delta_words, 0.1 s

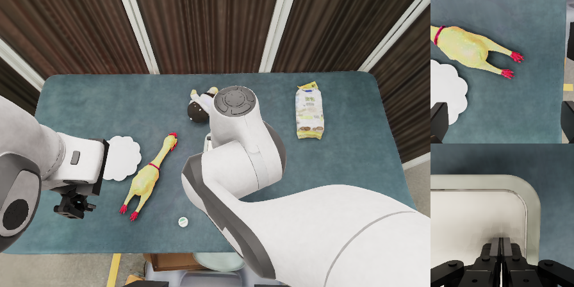R 31 665 216, 1 100 -1, -9 -1 -100, 1. L -268 522 121, 0 100 0, -2 0 -100, 85. Camera 845, -1 92 39, 100 1 0

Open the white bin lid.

R left 8 down 18 away 3 tipleft 1 close 1
